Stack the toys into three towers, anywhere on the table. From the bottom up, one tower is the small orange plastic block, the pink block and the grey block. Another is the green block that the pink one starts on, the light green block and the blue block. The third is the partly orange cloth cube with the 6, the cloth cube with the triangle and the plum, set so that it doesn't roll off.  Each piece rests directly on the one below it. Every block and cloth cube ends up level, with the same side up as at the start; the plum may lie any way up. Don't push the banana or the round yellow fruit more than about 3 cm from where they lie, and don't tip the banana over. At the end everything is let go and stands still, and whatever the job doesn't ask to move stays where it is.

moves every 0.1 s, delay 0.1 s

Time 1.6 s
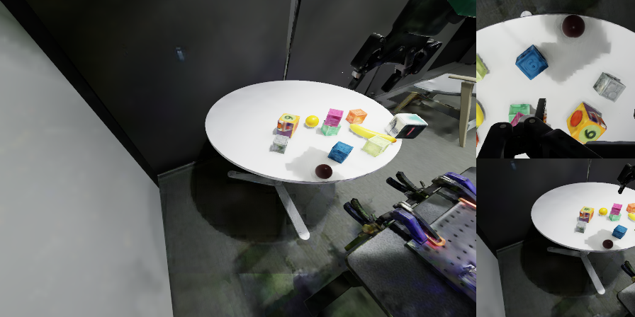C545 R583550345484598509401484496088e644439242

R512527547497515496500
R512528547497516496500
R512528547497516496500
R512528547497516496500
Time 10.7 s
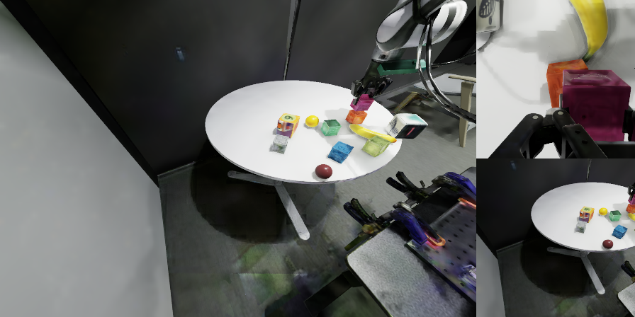C545 R638593410500600502400500506049e642462309

R511496504497495501490
R510496504497495501490
R511496504497496501490
R509496503497496501490
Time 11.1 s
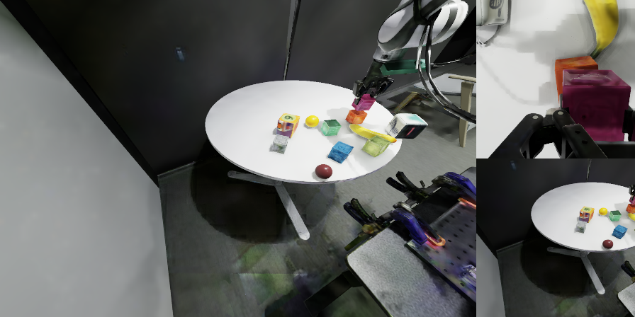C545 R641593411500600502400500503049e643463310

R508496502497497501490
R505495501497497501490
R504495501497497501490
R504494501497497501490
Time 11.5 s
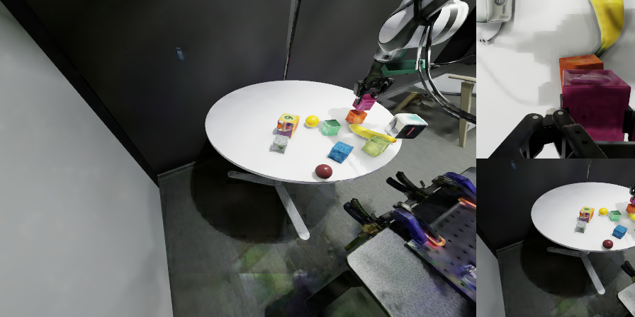C545 R642593412500600502400500503049e644463311

R504494501497497501490
R504495501497498500490
R503497500
hold
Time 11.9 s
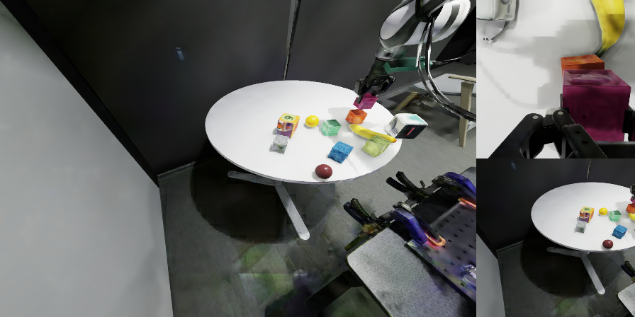C545 R643592412500600500400500501049e645463311

hold
R499502499
hold
hold
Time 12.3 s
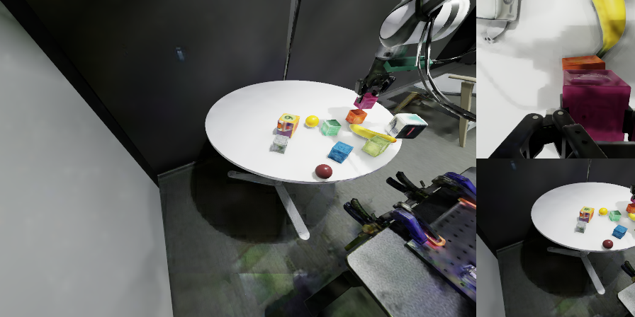C545 R643592412500600499400500500049e645464311

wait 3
R499504501501497500490
R497508502501494500490
R497510503502493500490
R497512503502494500490
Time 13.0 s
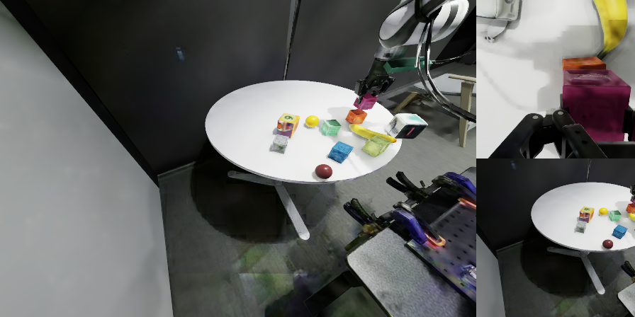C545 R643593412500600499400500498049e645464311

R497512504502495501490
R498512504502496501490
R498511505502496501490
R499509505502498501490
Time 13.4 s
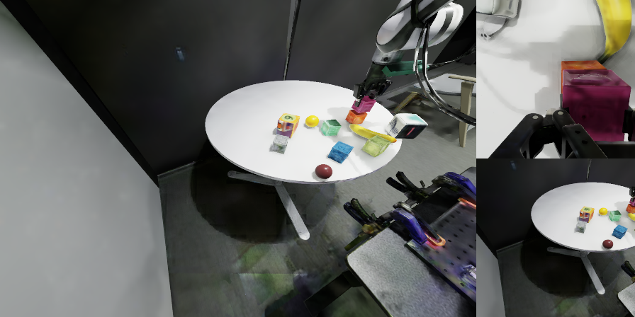C545 R642596411500600498400500493049e645465313

R499507505503498501490
R499506505
R500505505
R500505504
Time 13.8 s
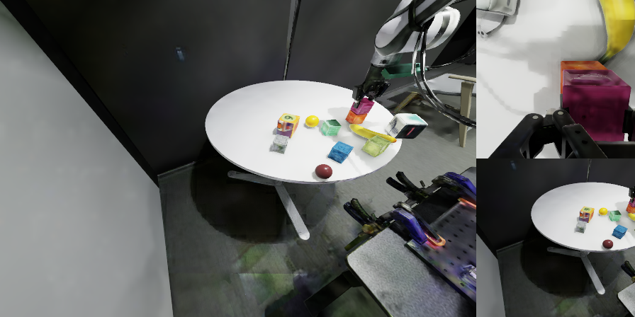C545 R642598412500600499400500492049e645466313

R500504504
R500504504
R499503504
R499502504502500500528
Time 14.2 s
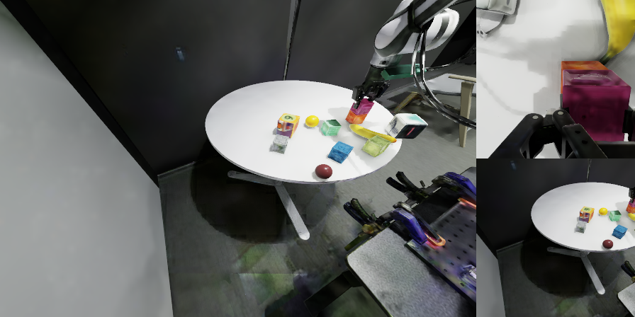C545 R642598412500600499400500492049e645466314

R499502504502500500528
R499502504502500500528
R499502503502500500519
R500502501501500500510
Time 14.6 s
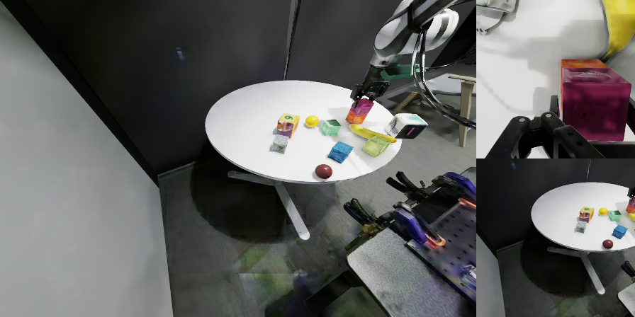C545 R642598412500600500400500491071e645467314

hold
hold
hold
hold
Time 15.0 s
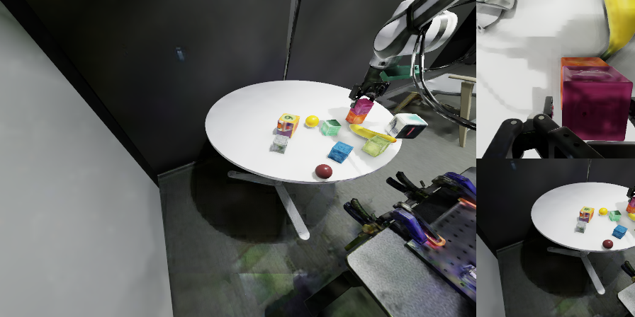C545 R642599413500600501400500491076e645467314

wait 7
R500490496499500500512
R500481494498500500512
R503463492498500500508
R505448488
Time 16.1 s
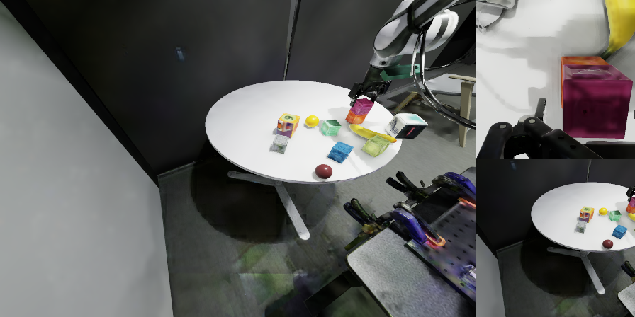C545 R642598413500600501400500491089e645466313

R516452479498502500500
R525462470498504501500
R532480462498506501500
R536492458497507501500
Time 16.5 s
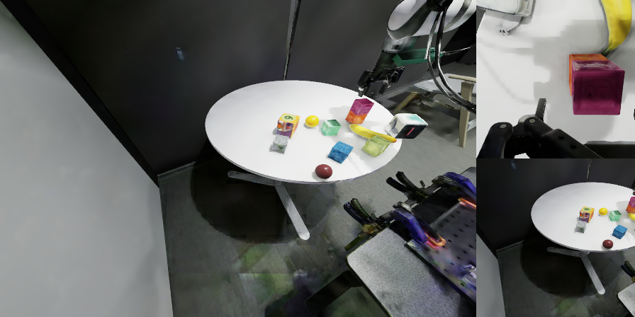C545 R647586411501600501400501494088e646460307

R535500459498507502500
R533502463500507502500
R532502465501508502500
R532501466501508502500
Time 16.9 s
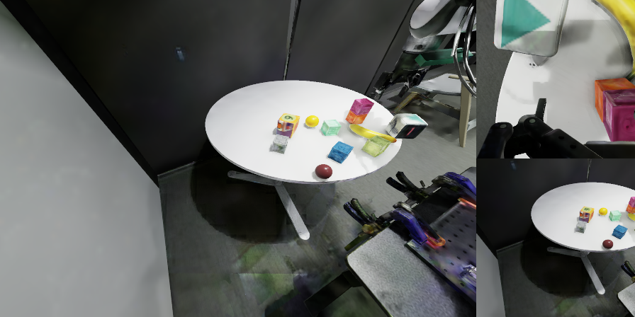C545 R659587400502600499400502502088e649456302

R530500467501508502500
R527499470501507502500
R521497475501505502500
R516497479501504502500
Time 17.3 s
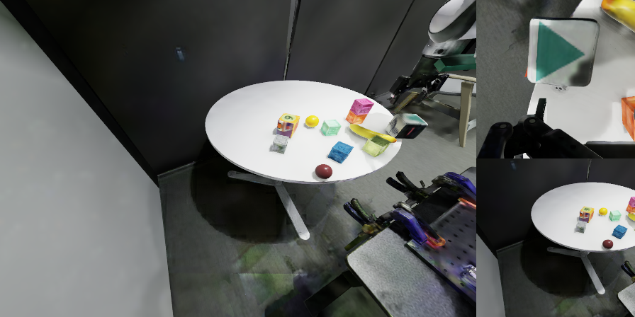C545 R670589390502600499401502510088e652453298

R513496483501504502500
R510496486501503502500
R509496488501503502500
R507496490501502502500
